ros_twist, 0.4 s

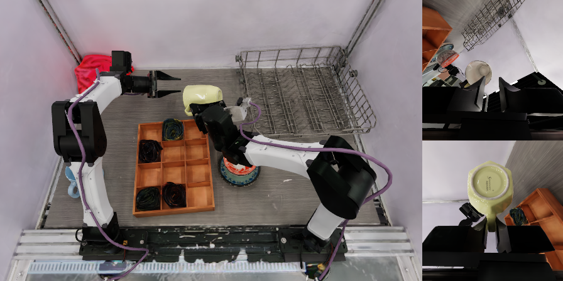R 375 48 208, 92 27 -29, -22 -27 -94, 13. L 473 115 207, 19 -93 -30, 79 -4 61, 30. Camera -114 -8 855, 50 1 -87, -1 -100 -2

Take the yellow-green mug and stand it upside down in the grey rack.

right_twist: {linear: {x: 0.030, y: -0.132, z: -0.017}, angular: {x: -0.28, y: 0.17, z: -0.11}}
right_gripper: {position: 0.000}
left_twist: {linear: {x: -0.054, y: 0.085, z: -0.012}, angular: {x: 0.41, y: -0.11, z: -0.09}}
left_gripper: {position: 0.030}
